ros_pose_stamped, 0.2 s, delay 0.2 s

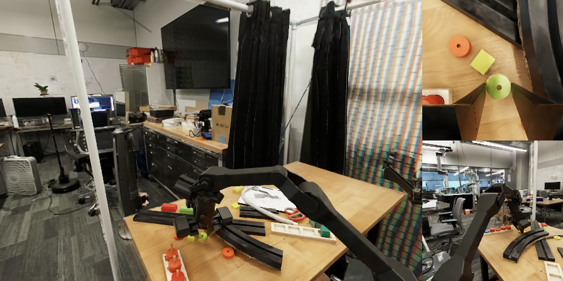R 497 181 38, 29 -10 -95, -34 -94 0, 33. Camera 29 552 519, 72 -64 -24, -67 -75 -1
pose: {position: {x: 0.4975, y: 0.1810, z: 0.0384}, orientation: {x: 0.973, y: -0.173, z: 0.153, w: 0.026}}
gripper: {position: 0.0327}

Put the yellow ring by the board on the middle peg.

pose: {position: {x: 0.4776, y: 0.2175, z: 0.0475}, orientation: {x: 0.982, y: -0.110, z: 0.152, w: 0.020}}
gripper: {position: 0.0256}
